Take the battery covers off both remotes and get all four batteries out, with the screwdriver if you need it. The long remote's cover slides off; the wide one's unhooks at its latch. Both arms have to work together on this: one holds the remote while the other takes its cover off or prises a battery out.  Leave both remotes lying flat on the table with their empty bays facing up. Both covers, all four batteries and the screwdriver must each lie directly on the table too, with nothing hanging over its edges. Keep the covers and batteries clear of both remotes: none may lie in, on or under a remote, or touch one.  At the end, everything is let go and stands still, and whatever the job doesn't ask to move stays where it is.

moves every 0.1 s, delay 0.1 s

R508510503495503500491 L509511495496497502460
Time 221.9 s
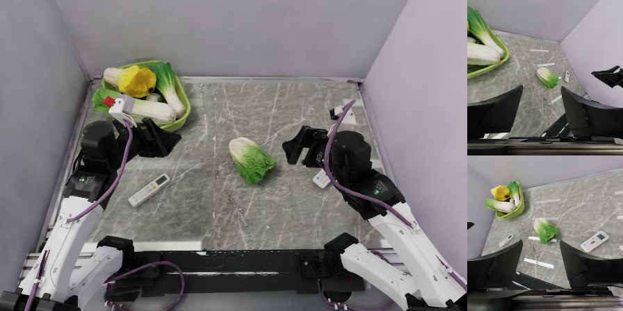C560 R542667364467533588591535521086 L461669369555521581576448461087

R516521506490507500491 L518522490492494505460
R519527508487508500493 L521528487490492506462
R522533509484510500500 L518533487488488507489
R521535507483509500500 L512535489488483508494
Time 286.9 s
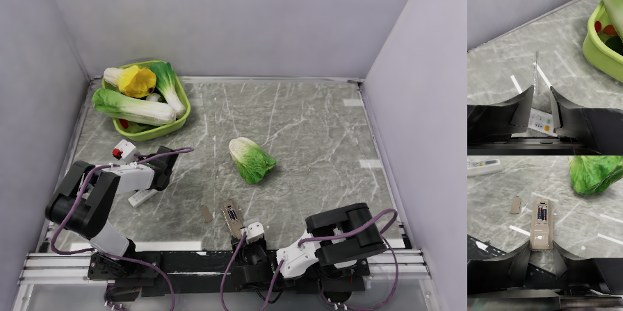C560 R506739324459529586590499543049 L419731370424544547553500585038

L485508500502497507500
L488507499501497506500
L491506497500498505500
L493505497499498504500
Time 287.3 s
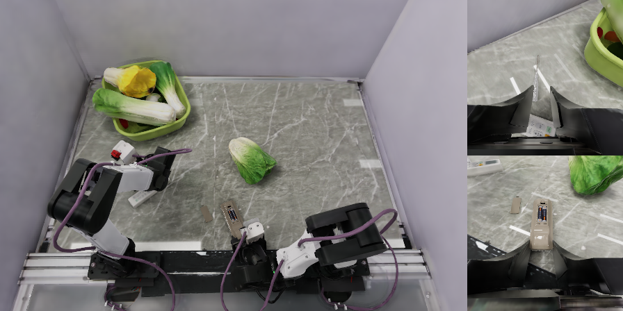C560 R506739324459529586590499543049 L417732371422541547551499586038

L494505497499499504500
L494505496498499504500
L494505496498499504500
L494506495498498503500
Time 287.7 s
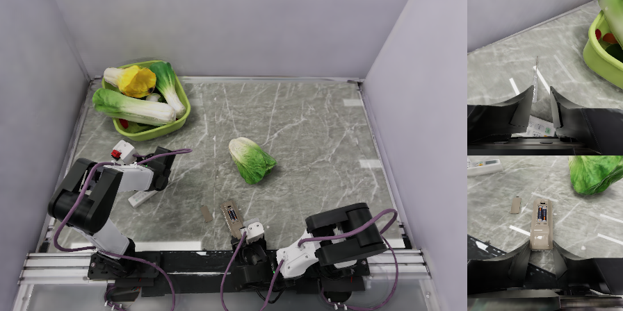C560 R506739324459529586590499543049 L417732371421540547551499586038

L495504496
L498501498
hold
hold
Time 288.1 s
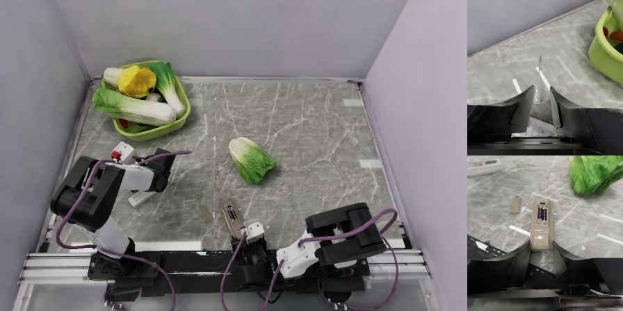C560 R506739324459529586590499543049 L415733370420538545550502587038

hold
hold
L502502493500503499500
L502504488500505499500
L503504486500506499500
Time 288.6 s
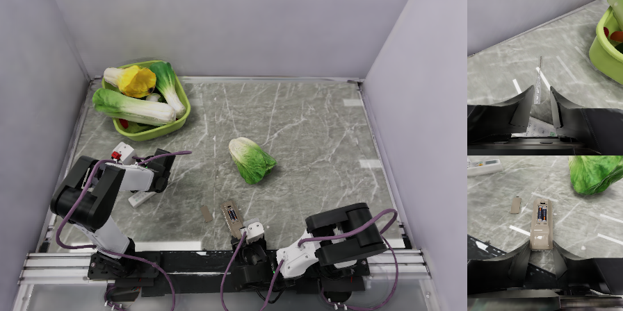C560 R506739324459529586590499543049 L415734368419538545550503587038

L505503495502505499500
L508503505503505498500
L508506507503504498500
L507509505501504499500
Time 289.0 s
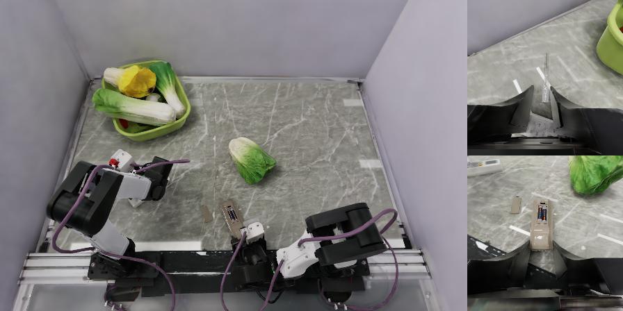C560 R506739324459529586590499543049 L414736365420538547551502586038

L506511503500503499500
L506511503499503499500
L506508503500503499500
L506506503500503499500
